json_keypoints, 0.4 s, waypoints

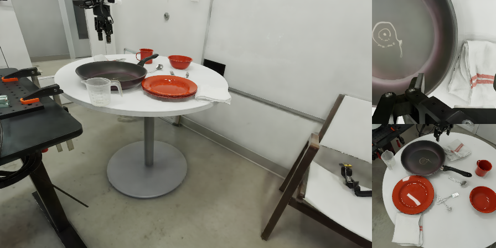R 548 188 150, -4 -3 -100, 11 99 -3, 89. Camera 29 -756 340, 69 50 -53, 64 -76 11
{"arm": {"points": [552.7, 191.7, 270.2, 541.9, 134.2, 152.2, 553.7, 242.1, 148.6]}}

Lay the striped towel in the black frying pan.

{"arm": {"points": [610.7, 274.9, 221.5, 603.3, 220.2, 101.9, 616.9, 327.9, 101.1]}}
